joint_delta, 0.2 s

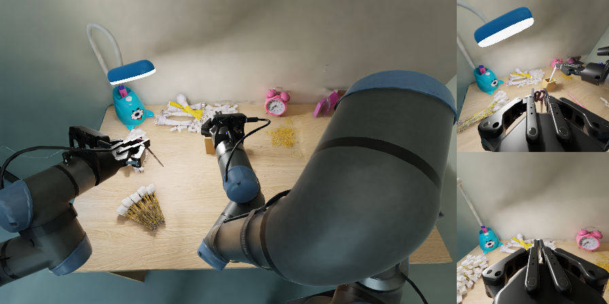R joints -44 -116 -133 47 47 21, 604 -139 208, 96 0 -28, -3 -100 -9, 8. L joints -78 -91 -141 12 46 22, 515 87 247, 68 -57 -46, -60 -79 11, 22. Camera 104 -62 775, 53 -12 -84, -20 -98 1

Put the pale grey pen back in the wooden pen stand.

R501474500526500501493 L500500500500500500478
